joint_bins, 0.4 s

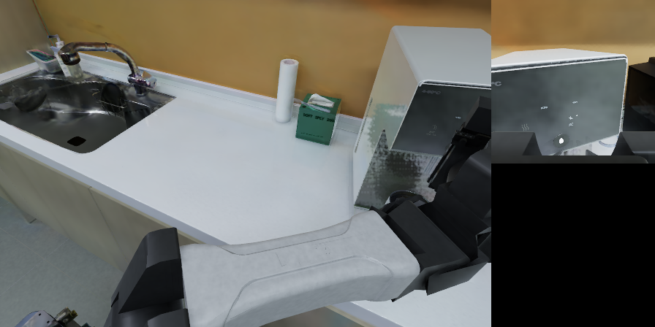R joints -45 118 112 9 -39 3, 501 -349 279, 99 -10 3, -10 -99 -2, 26. Camera 70 -210 544, 67 36 -65, 47 -88 0

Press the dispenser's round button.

132 124 126 126 132 128 0
